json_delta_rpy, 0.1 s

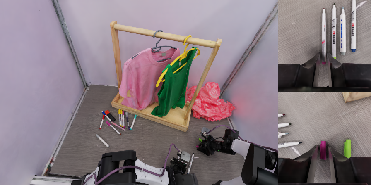R 265 -296 19, 40 65 -64, 84 -54 -2, 24. L 129 -136 21, 69 -31 -65, -41 -91 0, 17. Camera -104 59 864, 68 4 -73, 7 -100 1

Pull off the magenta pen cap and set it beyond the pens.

{"right": {"position": {"x": 0.4, "y": 0.1, "z": 2.6}, "rotation": {"roll": -0.4, "pitch": -0.3, "yaw": 0.0}}, "left": {"position": {"x": 0.1, "y": -0.4, "z": 3.5}, "rotation": {"roll": -0.3, "pitch": 0.0, "yaw": 0.0}}}
